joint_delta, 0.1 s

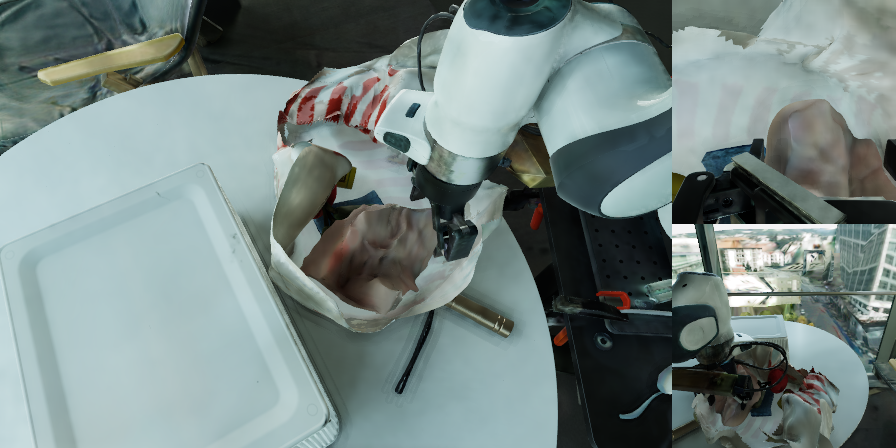R joints 4 8 3 -153 -2 162 -12, 413 58 79, 0 1 -100, -34 94 1, 89. Camera 518 345 621, 4 -46 -89, -100 -9 0

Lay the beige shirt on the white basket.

R518573476521465550532500
